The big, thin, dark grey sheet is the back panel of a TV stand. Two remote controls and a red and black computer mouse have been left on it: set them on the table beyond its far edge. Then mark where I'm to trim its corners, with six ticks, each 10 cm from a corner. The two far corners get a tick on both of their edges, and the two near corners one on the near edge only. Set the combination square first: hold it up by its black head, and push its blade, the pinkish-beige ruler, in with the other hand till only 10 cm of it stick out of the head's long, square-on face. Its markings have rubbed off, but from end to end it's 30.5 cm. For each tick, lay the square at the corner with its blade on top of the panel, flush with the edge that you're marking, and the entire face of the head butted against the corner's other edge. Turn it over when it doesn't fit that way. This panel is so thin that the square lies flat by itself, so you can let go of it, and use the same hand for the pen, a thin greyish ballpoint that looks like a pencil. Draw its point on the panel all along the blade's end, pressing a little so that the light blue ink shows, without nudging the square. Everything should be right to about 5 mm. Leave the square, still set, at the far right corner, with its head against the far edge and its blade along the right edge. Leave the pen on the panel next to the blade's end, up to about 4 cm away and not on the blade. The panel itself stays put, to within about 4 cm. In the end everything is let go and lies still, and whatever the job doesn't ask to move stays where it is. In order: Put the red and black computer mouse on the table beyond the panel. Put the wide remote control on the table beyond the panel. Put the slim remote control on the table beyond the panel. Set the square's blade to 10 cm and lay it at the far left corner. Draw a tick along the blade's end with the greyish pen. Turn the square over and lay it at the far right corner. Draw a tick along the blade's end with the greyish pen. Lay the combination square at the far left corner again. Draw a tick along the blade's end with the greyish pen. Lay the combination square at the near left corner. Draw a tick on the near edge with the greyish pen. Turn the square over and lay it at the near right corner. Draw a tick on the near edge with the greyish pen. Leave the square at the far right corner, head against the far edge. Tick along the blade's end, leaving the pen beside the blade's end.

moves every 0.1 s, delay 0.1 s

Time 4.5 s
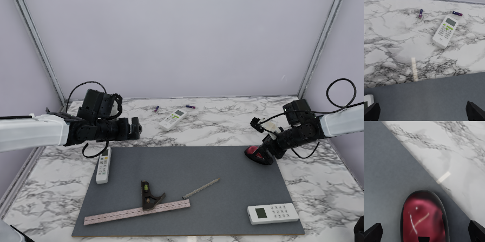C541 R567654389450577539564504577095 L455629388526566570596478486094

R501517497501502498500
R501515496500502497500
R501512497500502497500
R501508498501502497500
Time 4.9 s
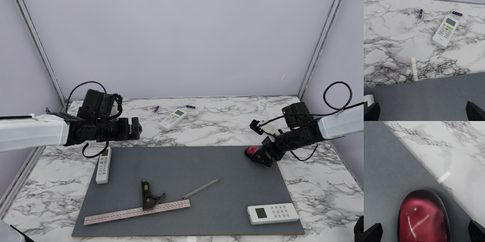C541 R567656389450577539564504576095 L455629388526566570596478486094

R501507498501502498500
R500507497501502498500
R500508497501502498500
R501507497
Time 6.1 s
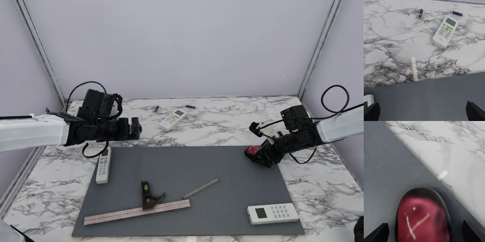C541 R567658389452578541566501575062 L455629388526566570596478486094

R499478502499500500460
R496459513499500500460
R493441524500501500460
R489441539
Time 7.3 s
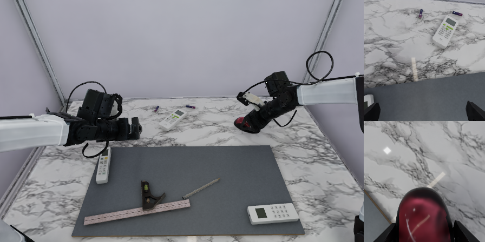C541 R560645416454579540568502573061 L455629388526566570596478486094

R488485546
R491487537
R492493534501502501490
R492498534
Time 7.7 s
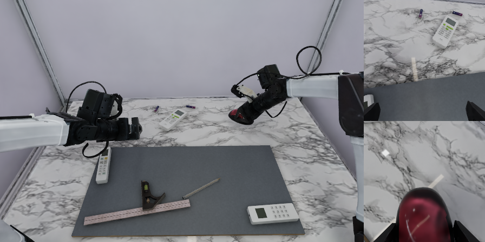C541 R556645428454579541569502572061 L455629388526566570596478486094

R490501542
R490507541
R492510534501502501490
R494508527
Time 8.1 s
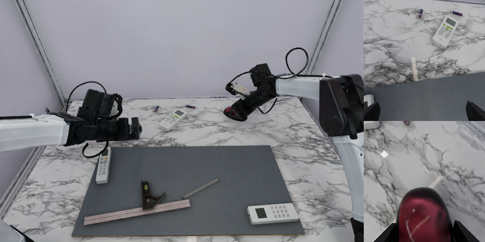C541 R553652439455579541570502572061 L455629388526566570596478486094

R496503523
R497495519503501501490
R497493515504501501490
R498492513504501501490
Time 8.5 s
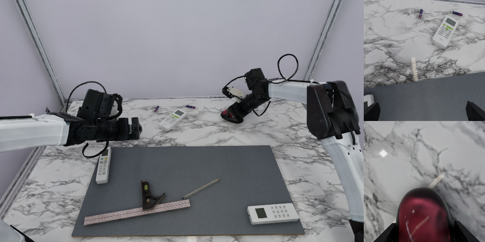C541 R552658443456580540571503571061 L455629388526566570596478486094

R498492512504500501490
R497492514505500502490
R497491514505500502490
R497493512505500502490
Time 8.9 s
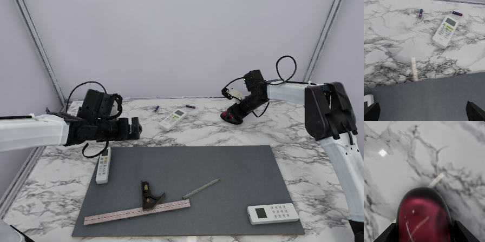C541 R552660444456580541571503570061 L455629388526566570596478486094

R498496510504500501490
R498497509504500501490
R499497508503500501490
R499497507
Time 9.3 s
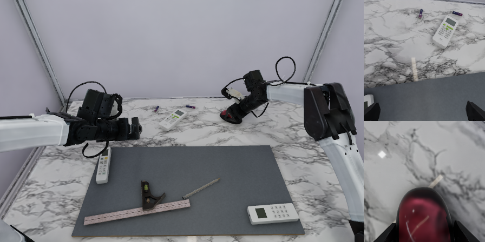C541 R551660445456579542571502570061 L455629388526566570596478486094

R499497506
R500497506
R499497506
R500497505
R500497505
R500497504
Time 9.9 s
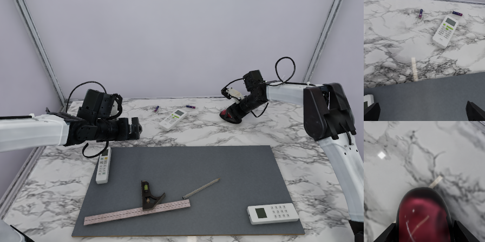C541 R551660446455579543571502570061 L455629388526566570596478486094

R500497504
R500497503
R500497502
R500497501
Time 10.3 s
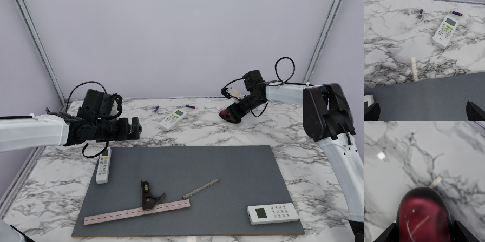C541 R551660447455578543571502570061 L455629388526566570596478486094

R501497501
R500497501
R500497501
R500497500
R500497500
R500497500
R500497500
R499497500
R500498500500500500534 L490505496498497502475
R500498500500500500534 L480510493497493505475
R500490499500499500531 L468516487494489508483
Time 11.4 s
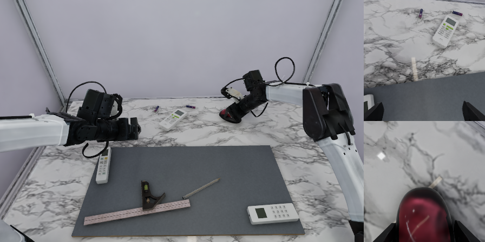C541 R551660447455578543571502570092 L454630387525567570597479486070

R500482497 L459519483493486510500
R500477495 L454516483494484511500
R502468485499495500488 L452516484494483511500
R504458476499493500488 L452519485494482511500
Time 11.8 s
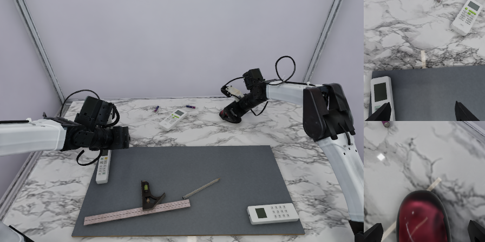C541 R551659447455578543571502571090 L445636382511574566599488497070

R504446471500490500492 L454520485494482511500
R503449460500488501500 L462518489496485509500
R504462451500487501500 L471515492498488507500
R506481442498486500500 L478513496500491505500
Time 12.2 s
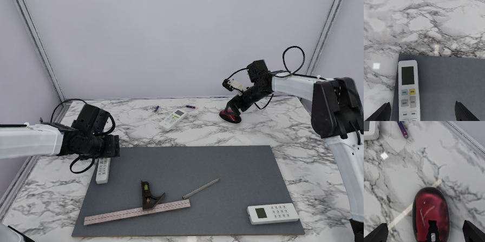C541 R551646441452577542565500576082 L436642378498578562600496508070

R505492442498486500500 L484508498500493503500
R503492447500486500500 L488503502501494502500
R502490449501486501500 L491499505502495501500
R500488460502489502500 L492499505502495501500
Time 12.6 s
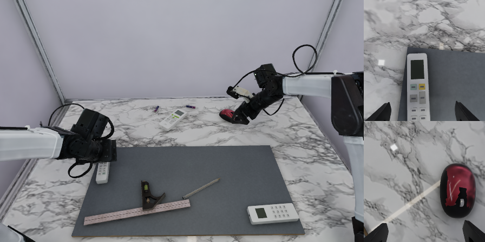C541 R553646423449580532556503583082 L433645376494579561599499511070

R500487460503489502500 L492499505502495501500
R500489457503488502500 L493499505502496501500
R501492448501487501500 L494499504502496501500
R501491457501489502500 L496499503
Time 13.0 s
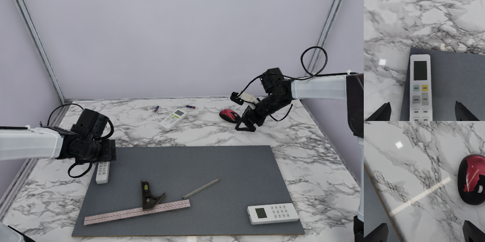C541 R555645412446579528549502587082 L432645377492579561599500514070

R500491457501489502500 L498499502
R499493454501488502500
R501497444500486501500
R499496453499488501500
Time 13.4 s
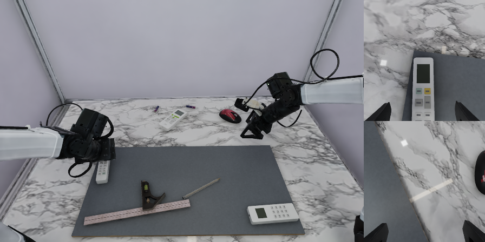C541 R557643401444579525542501591082 L431644377490578562599500516070

R498495452500487502500
R499497450499487502500
R501501439497486501500
R500500449497488501500
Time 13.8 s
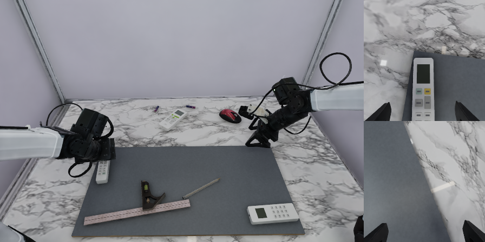C541 R557642390442578521533499594082 L431644377490578562599500516070

R500499448497488501500
R501501444496488501500
R503505435495487500500
R502503444495488501500
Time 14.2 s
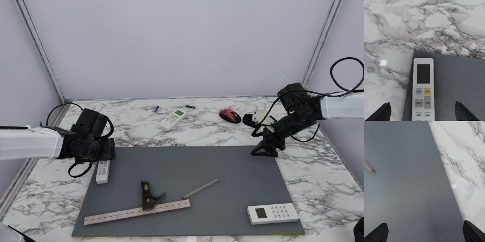C541 R558641379440578517525498597082 L431644377490578562599500516070

R502502445495488501500
R503504443494488500500
R504507434493487500500
R503506442493488500500
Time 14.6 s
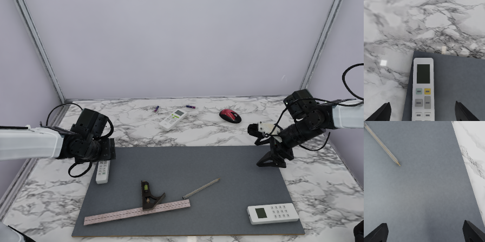C541 R559639369438578514517496598082 L431644377490578562599500516070

R504506443493488500500
R504507442493488500500
R506509433492487499500
R505507441492489500500
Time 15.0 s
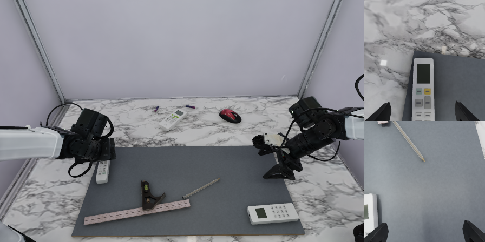C541 R559639355438578508507495600082 L431644377490578562599500516070

R505509446492490500500
R505513451492490499500
R506517450491491499500
R506514454491491499500
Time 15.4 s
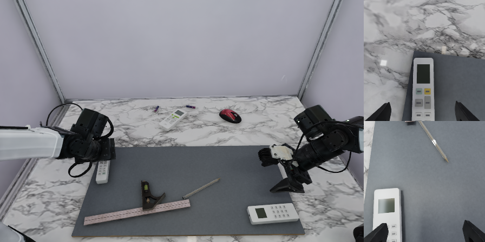C541 R560639346437578504500495600082 L431644377490578562599500516070

R506512459492493499500
R505512464492493499500
R504515467492494499500
R505516471492495499500
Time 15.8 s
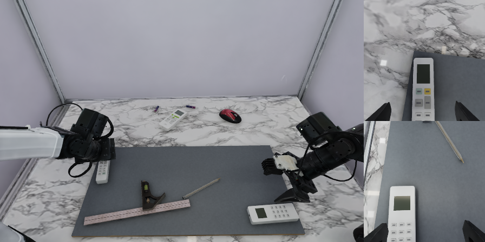C541 R560640340437578501494495600082 L431644377490578562599500516070

R504518473492496499500
R504517475493496500500
R502516477494496500500
R502512480495496500500
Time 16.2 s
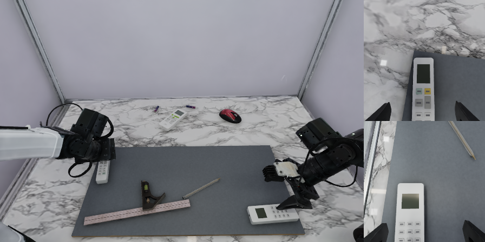C541 R561643336438579498493498600082 L431644377490578562599500516070

R501509483495496501500
R502508484495497501500
R502508484495497501500
R502508484494498500500
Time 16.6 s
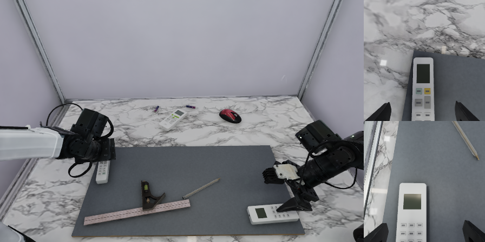C541 R561644336438578497492497600082 L432644377491578562599500515070

R503508484494498500500
R502506486495498500500
R502504489496498500500
R501502492497499500500
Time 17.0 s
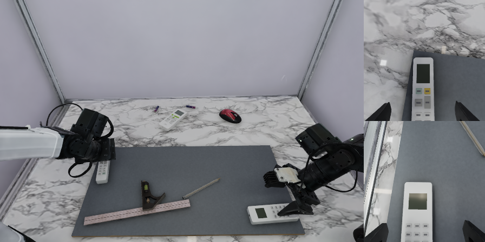C541 R561645333437578494491500600082 L432644377491578562599500515070

R501501495
R501501497
hold
hold
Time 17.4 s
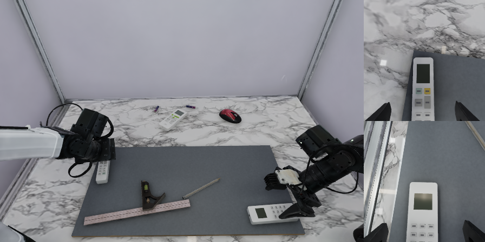C541 R561646332437578492490502599082 L432644377491578562599500515070

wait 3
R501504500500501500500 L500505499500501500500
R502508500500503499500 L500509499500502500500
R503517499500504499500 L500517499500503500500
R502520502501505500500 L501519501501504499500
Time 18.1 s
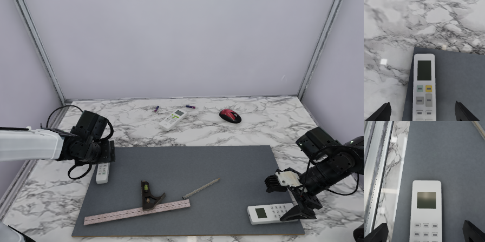C541 R562647331438578491490504599082 L431647376490579560599500515070

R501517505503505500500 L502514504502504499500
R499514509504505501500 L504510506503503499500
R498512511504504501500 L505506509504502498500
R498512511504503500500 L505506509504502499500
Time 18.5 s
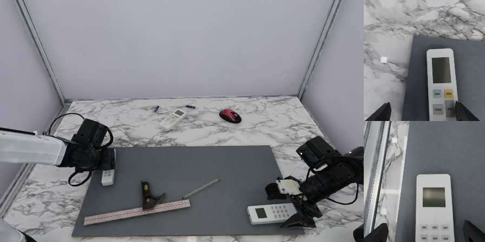C541 R563653329438578492493505600082 L430653374492580559599501513070

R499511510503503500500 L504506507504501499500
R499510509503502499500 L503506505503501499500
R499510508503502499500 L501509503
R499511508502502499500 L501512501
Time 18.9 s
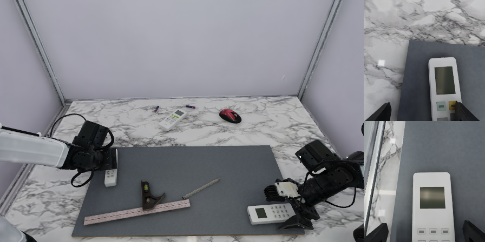C541 R563656329437577493493504600082 L431654377493578562599499512069

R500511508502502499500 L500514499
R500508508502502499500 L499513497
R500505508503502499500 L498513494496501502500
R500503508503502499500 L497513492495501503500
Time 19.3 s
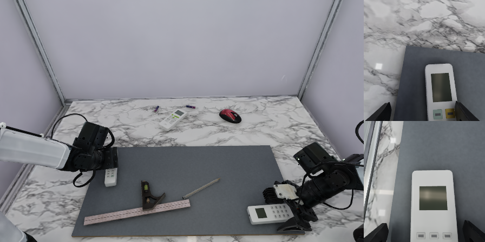C541 R562658330437577493493504600082 L432654378494576565599497512069

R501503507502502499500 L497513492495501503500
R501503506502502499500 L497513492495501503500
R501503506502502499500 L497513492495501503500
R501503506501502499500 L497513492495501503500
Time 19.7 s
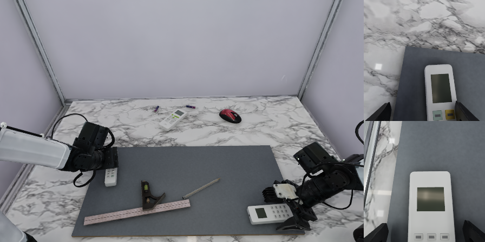C541 R562658330437577494493503600082 L432654379495576565599496512069

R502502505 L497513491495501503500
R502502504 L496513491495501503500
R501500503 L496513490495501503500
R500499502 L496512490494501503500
